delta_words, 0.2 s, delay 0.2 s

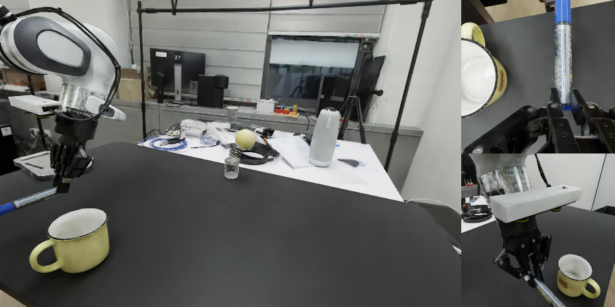R -358 261 439, -20 92 -34, -84 2 54, 17. Camera 370, 2 34 94, 100 -6 0

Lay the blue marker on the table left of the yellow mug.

R left 18 down 56 away 17 tipnear 1 ccw 1 tipleft 2 close 17
